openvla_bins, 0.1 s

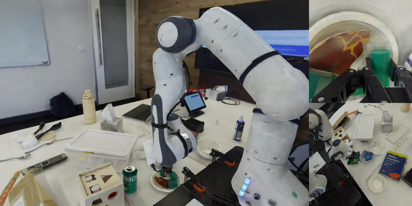R 47 346 900, -6 85 52, -22 -52 83, 30. Camera 653, 3 -94 -34

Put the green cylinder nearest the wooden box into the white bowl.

129 121 125 128 123 126 0
